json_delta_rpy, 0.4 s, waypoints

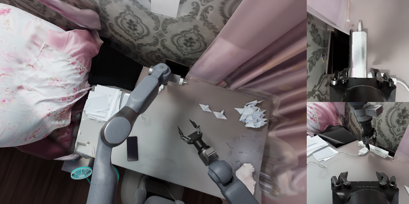R 473 -21 144, 60 60 -53, 71 -70 0, 76. L 744 139 40, 29 -11 -95, -96 1 -30, 55. Camera 398 140 1021, 17 5 -99, 27 -96 0

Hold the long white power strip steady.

{"right": {"position": {"x": -0.1, "y": 0.1, "z": 0.0}, "rotation": {"roll": 0.0, "pitch": 0.0, "yaw": 0.1}, "grip": 0.72}, "left": {"position": {"x": 5.7, "y": 0.1, "z": -13.4}, "rotation": {"roll": 0.0, "pitch": -0.1, "yaw": 0.2}, "grip": 0.53}}
